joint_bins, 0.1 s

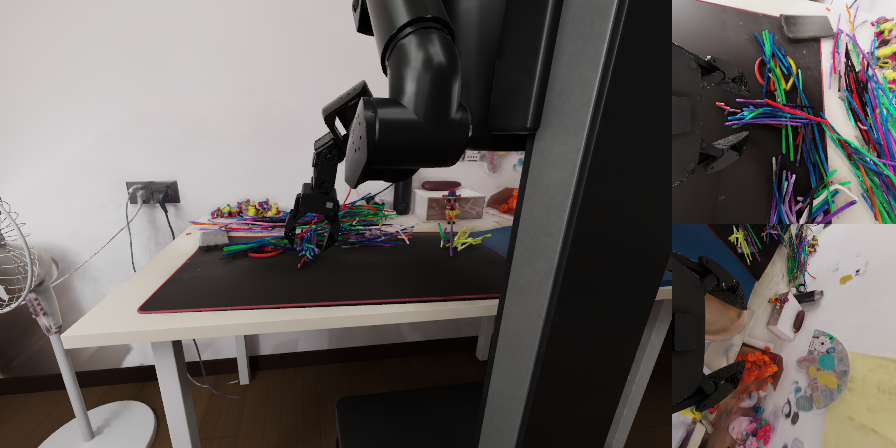R joints 32 -9 -59 -140 -1 42 77, 274 -446 238, 75 29 -59, 39 -92 4, 92. L joints 37 0 2 -145 -55 86 -46, 172 351 27, 28 17 -94, -1 -98 -18, 70. Camera -512 370 291, 95 -12 -29, -13 -99 0

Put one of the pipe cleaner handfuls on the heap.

128 128 128 128 128 128 128 255 128 128 128 128 128 128 128 81
